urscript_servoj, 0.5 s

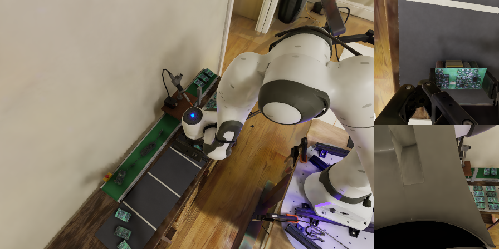R joints 11 48 -8 -122 -22 169 115, 512 13 25, 0 -17 -98, 100 4 0, 62. Camera 311 430 993, 27 -43 -86, -85 -53 0
servoj([0.1922, 0.8324, -0.1413, -2.1330, -0.3758, 2.9571, 2.0013])
rq_move(77)

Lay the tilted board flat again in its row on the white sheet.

servoj([0.1557, 0.6841, -0.1361, -2.2265, -0.4041, 2.9213, 1.8959])
rq_move(193)
